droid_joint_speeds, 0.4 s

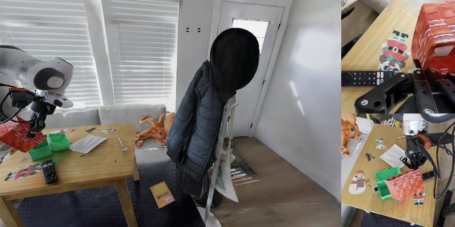R joints 0 4 5 -102 27 90 42, 499 172 157, -30 45 -84, 67 73 16, 3. Camera 15 -434 478, 92 2 -39, 3 -100 1

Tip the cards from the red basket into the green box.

[0.04, 0.10, 0.03, 0.11, 0.06, -0.08, 0.23, 1.00]
